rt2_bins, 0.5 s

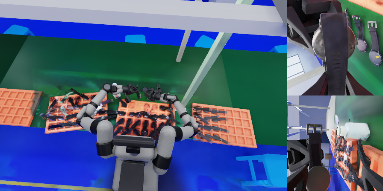R 490 -20 161, 26 96 -12, 7 -14 -99, 66. L 490 50 189, 25 -84 -47, 1 49 -87, 20. Camera -126 -37 1303, 46 2 -89, 9 -100 2

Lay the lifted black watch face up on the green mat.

0 103 133 152 169 147 128 67 129 126 133 83 134 144 239
